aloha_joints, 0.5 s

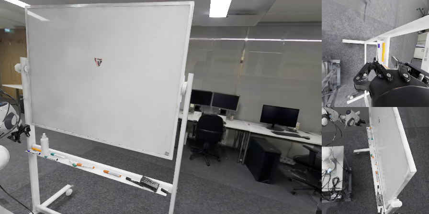R joints 88 25 -37 -122 9 169 130, 451 512 139, 42 22 -88, 89 8 45, 53. Camera -185 -739 702, 93 30 -20, 33 -94 11
[1.535, 0.436, -0.654, -2.130, 0.160, 2.949, 2.270, 0.60]

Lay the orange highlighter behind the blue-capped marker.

[1.577, 0.395, -0.692, -2.187, 0.144, 2.964, 2.301, 0.60]
